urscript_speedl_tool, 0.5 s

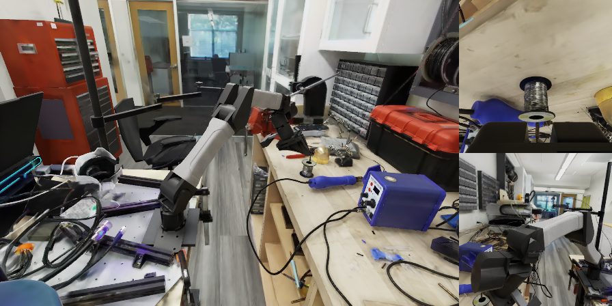R 317 371 773, 52 82 -24, 45 -2 89, 2. Camera 467, 1 44 90, 100 -3 0

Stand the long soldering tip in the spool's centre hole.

speedl(in_tool([0.002, -0.002, 0.004, 0.00, 0.00, 0.00]), a=5)
rq_move(255)
